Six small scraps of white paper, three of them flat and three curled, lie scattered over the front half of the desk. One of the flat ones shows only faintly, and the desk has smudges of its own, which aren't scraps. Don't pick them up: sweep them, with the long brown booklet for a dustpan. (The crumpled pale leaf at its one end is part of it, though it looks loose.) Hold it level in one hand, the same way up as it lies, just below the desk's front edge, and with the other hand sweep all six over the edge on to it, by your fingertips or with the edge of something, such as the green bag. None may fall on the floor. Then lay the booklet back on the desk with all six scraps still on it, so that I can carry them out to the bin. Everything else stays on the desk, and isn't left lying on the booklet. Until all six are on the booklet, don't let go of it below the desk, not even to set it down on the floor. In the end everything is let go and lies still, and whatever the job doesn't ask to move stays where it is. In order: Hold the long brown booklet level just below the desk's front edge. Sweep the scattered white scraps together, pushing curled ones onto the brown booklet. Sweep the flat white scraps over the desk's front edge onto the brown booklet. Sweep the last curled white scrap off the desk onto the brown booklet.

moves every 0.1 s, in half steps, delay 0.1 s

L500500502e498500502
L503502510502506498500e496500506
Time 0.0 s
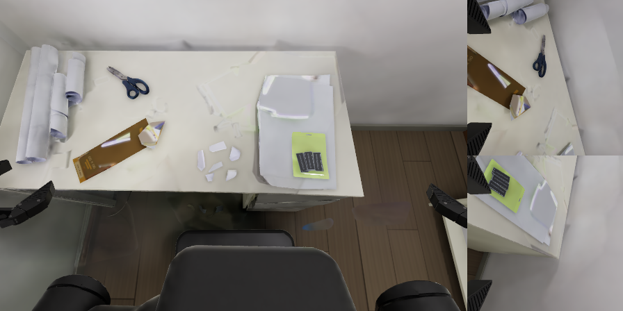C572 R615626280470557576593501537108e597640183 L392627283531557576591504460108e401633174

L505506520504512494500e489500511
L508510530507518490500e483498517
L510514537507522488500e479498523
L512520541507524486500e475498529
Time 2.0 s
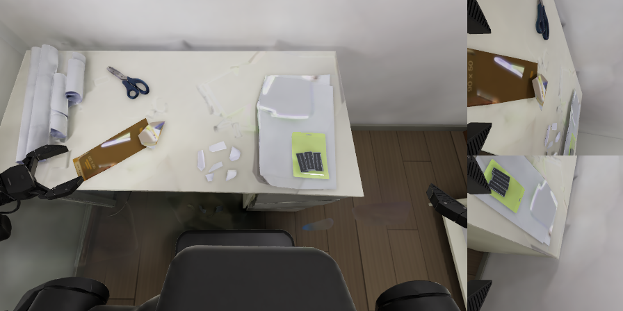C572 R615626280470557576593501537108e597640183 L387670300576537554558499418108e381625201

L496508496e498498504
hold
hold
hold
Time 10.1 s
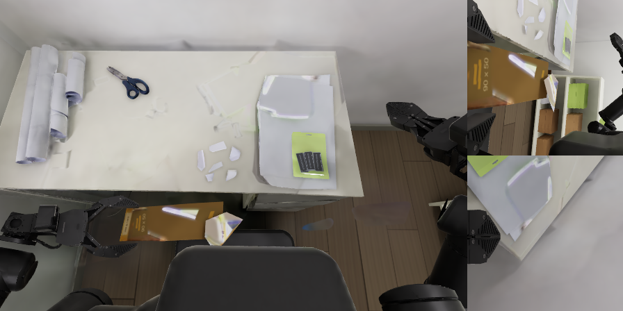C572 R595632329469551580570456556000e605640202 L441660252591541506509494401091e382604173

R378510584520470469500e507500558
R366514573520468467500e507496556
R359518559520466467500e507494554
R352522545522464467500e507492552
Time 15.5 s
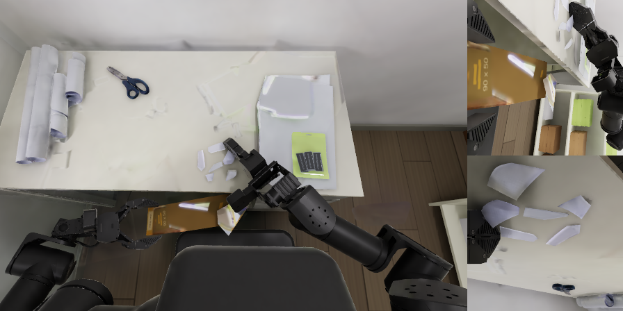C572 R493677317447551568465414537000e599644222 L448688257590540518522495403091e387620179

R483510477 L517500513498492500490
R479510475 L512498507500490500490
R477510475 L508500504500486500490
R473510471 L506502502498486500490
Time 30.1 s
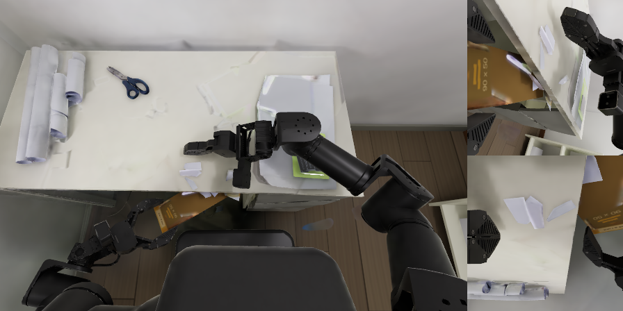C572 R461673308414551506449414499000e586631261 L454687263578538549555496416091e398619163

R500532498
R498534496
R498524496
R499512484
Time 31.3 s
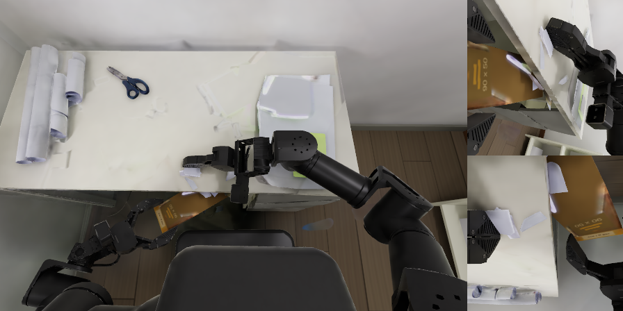C572 R460678298414551507449414499000e589635254 L454687263578538549555496416091e398619163

R502508464498502500500
R502508464
R502508464
R502508466
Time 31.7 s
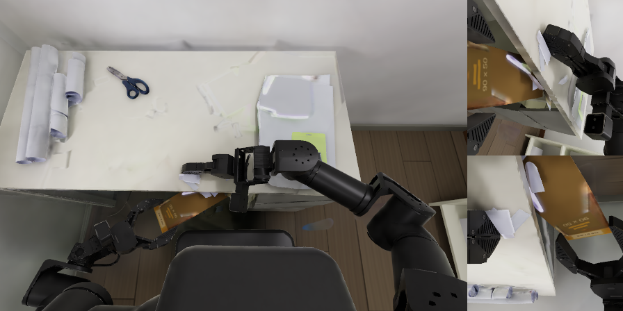C572 R460678292414551508449414500000e591637251 L454687263578538549555496416091e398619163

R501508472
R501508472498502498500
R502508468
R502508462
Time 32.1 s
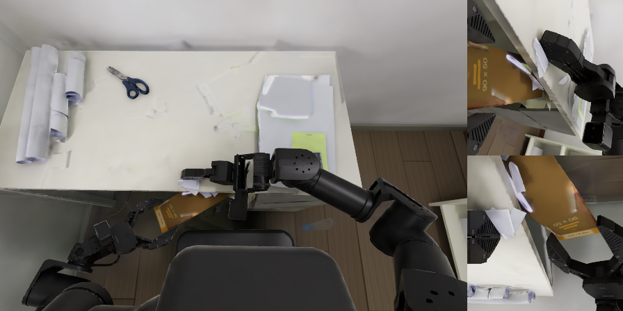C572 R460678287414551509449414501000e592638248 L454687263578538549555496416091e398619163

R502508466
R502508470
R501508472
R501508474
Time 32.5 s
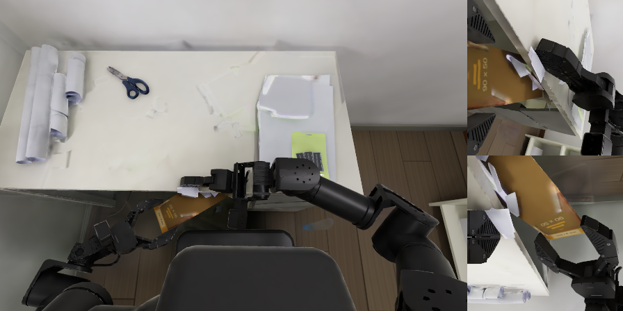C572 R459678282414551509449414501000e594639245 L454687263578538549555496416091e398619163

R501508476
R503508482
R505496490
R504484494
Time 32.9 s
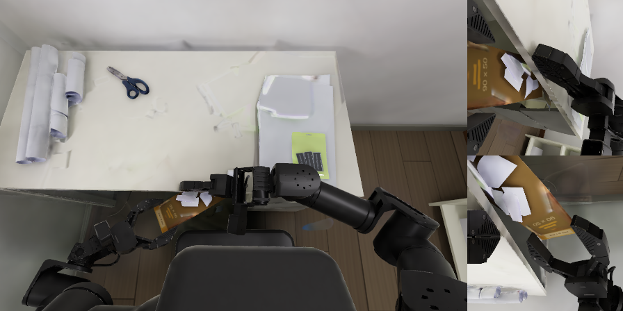C572 R459678280415551508449414501000e594639244 L454687263578538549555496416090e398619163

R502472498
R500468500
R502470502
R502482502
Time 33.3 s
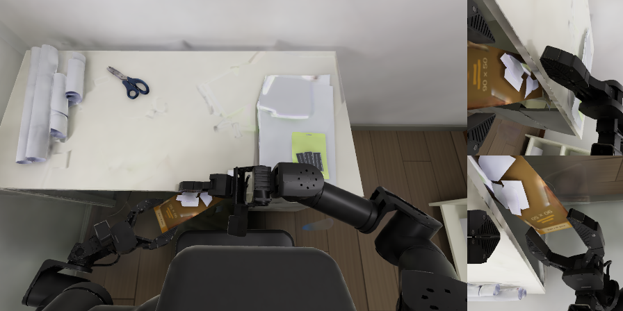C572 R460672279415552508448414501000e595639244 L454687263578538549555496416090e398619163

R502494502
hold
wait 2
R509498510500506500500 L498500498
R517496519500510500500 L496498496500504498490
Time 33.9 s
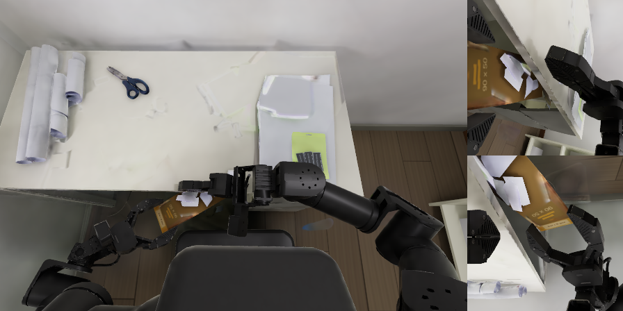C572 R460671280415551509449414502000e596638243 L454687263578538549555496416090e398619164

R521498521500512500500 L494498496500506498490
R521500521500512500500 L492498500500506500490
R521500519500512500500 L490498499500506500490
R521498519500512500500 L490498499502506500490
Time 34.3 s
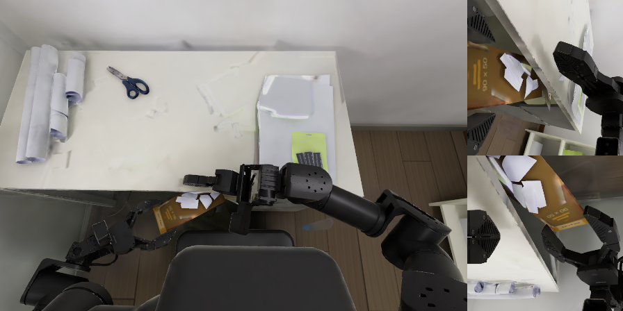C572 R464671285416551517449414506000e599638241 L453687261581538546551495414090e396619165

R521498517500512500500 L492498500502506500490
R521498519500512500500 L492498500502506500490
R521500517498512500500 L492496500502506500490
R523500519500512500500 L490496499500506500490
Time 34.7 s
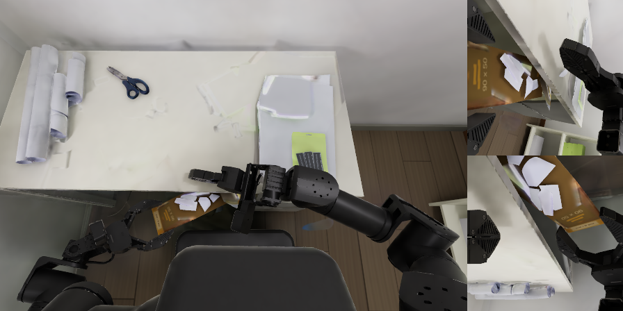C572 R468670289418551524450414511000e601637238 L452687260583537542547495412090e395619167

R523500517500512500500 L492498500500506500490
R519498515500510500500 L492498500502506500490
R519498513500510500500 L492498500502506500490
R523500515500512500500 L492498500502506500490
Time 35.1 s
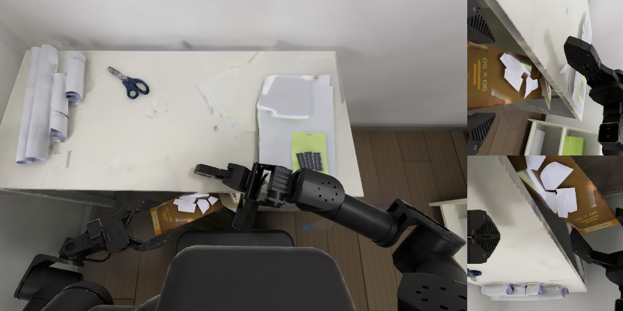C572 R473669293420551531451414514000e604637235 L450687260584537539543496410090e394619168

R523502515498514500500 L492496500502506498490
R523500515498514500500 L492496498500508498490
R523500513500512500500 L494498498500508500490
R516502509500508500500 L496500500
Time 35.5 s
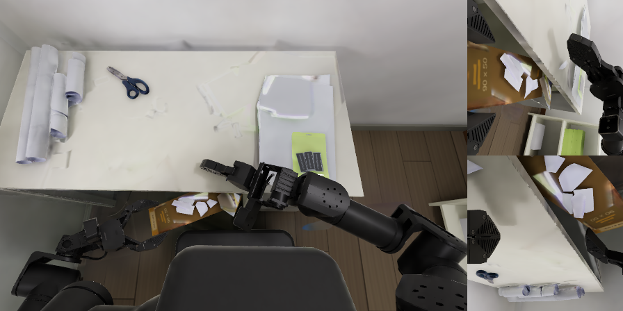C572 R477669297423551538452414519000e606637232 L449686259586536535539496408090e392620170

R518502507498510500500
R524500509500512500500
R528502509500514500500
R527504511500516500500
